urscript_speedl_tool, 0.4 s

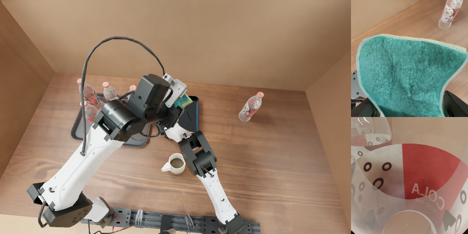R -188 782 513, -79 16 60, 60 -1 80, 62. L 7 511 317, 47 68 55, 76 0 -65, 58. Camera 895, 2 88 48, 100 -2 0

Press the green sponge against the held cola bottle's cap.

speedl(in_tool([0.004, -0.002, -0.002, 0.00, 0.00, 0.00]), a=5) # right
rq_move(128) # right
speedl(in_tool([0.000, 0.000, 0.000, 0.00, 0.00, 0.00]), a=5) # left
rq_move(177) # left
